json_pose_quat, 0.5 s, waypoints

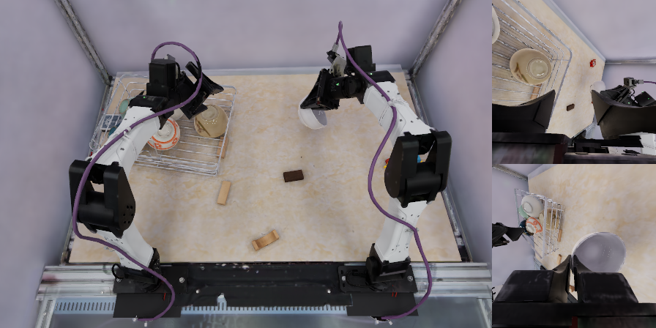R 466 -136 179, 44 64 -63, 13 -74 -66, 5. L 469 142 215, 72 -42 -56, 20 -64 74, 76. Camera -162 16 957, 48 3 -88, 0 -100 -3
{"right": {"position": [0.466, -0.136, 0.179], "rotation": [0.362, -0.902, 0.022, -0.235], "gripper": 0.005}, "left": {"position": [0.469, 0.142, 0.215], "rotation": [0.343, 0.846, 0.249, 0.323], "gripper": 0.076}}

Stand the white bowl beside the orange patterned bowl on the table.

{"right": {"position": [0.469, -0.211, 0.139], "rotation": [0.222, -0.940, -0.016, -0.260], "gripper": 0.000}, "left": {"position": [0.483, 0.165, 0.184], "rotation": [0.207, 0.903, 0.219, 0.306], "gripper": 0.077}}
